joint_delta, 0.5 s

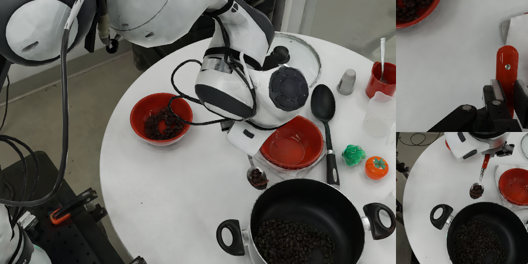R joints 2 20 -11 -129 56 141 56, 550 -22 197, 18 44 -88, 93 -37 0, 15. Camera 68 -480 1072, 36 46 -81, 79 -62 0

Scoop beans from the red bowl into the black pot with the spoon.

R400570478591534395420485
